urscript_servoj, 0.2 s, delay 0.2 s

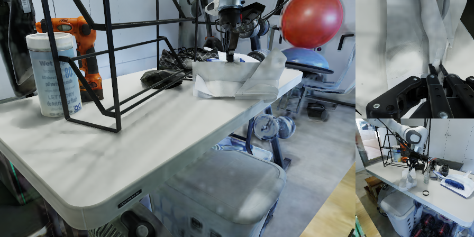R joints 2 26 -14 -95 15 103 -70, 584 -58 119, -27 21 -94, -74 58 34, 9. Camera 64 648 280, 68 -60 -42, -66 -75 1
servoj([0.0363, 0.4451, -0.2390, -1.6640, 0.2691, 1.7925, -1.2188])
rq_move(230)

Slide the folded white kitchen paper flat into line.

servoj([0.0385, 0.4509, -0.2434, -1.6525, 0.2679, 1.7854, -1.2161])
rq_move(255)
